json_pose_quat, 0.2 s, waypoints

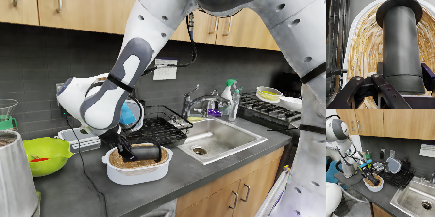R 535 65 211, -19 -61 -77, -90 43 -12, 58. Camera 29 532 615, 60 -74 -30, -76 -65 8
{"arm": {"position": [0.535, 0.065, 0.211], "rotation": [0.252, 0.484, -0.806, 0.229], "gripper": 0.058}}

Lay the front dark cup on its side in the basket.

{"arm": {"position": [0.545, 0.067, 0.192], "rotation": [0.250, 0.482, -0.807, 0.231], "gripper": 0.018}}
